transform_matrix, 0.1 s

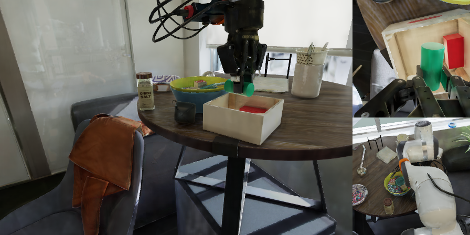R 527 -447 97, -9 -10 -99, 96 -28 -6, 29. Camera 76 -607 215, 74 57 -37, 59 -80 -5
matrix: 0.270 0.959 -0.088 0.527 0.956 -0.278 -0.095 -0.447 -0.116 -0.059 -0.992 0.097; gripper: 0.029

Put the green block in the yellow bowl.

matrix: 0.263 0.961 -0.086 0.526 0.959 -0.270 -0.088 -0.445 -0.108 -0.059 -0.992 0.099; gripper: 0.000
